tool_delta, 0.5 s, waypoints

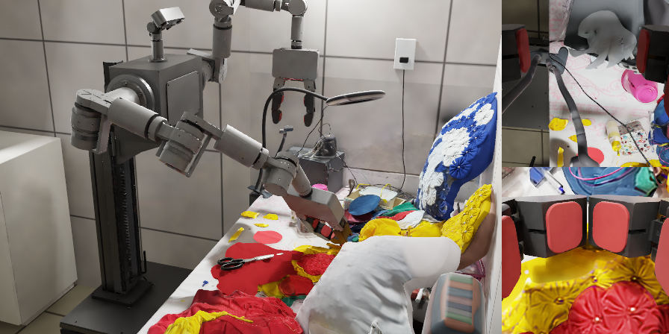R 273 857 1659, 39 78 48, 78 0 -63, 2. L 168 601 2187, -2 100 -3, 95 1 -31, 106. Camera 890, 0 34 94, 100 0 0

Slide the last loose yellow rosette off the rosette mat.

R498499507500500500498 L500500500500500500500
